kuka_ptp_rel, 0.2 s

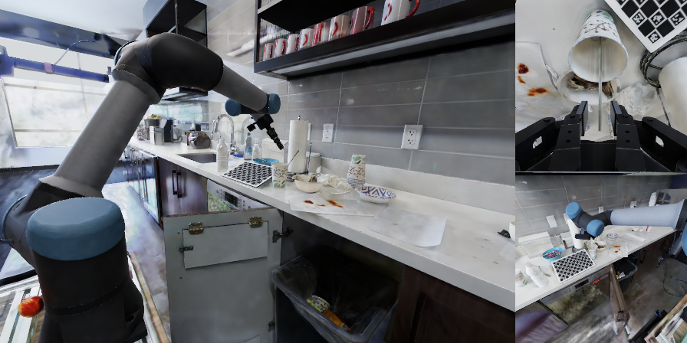R joints -160 -56 65 -116 -122 -119, 734 273 203, 42 -42 -81, 71 70 0, 26. Camera 18 -424 294, 63 75 -22, 77 -64 3

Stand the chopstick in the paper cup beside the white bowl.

PTP_REL {A1 0.97, A2 -0.78, A3 -4.37, A4 5.74, A5 -0.27, A6 1.11}
GRIP(25.9)
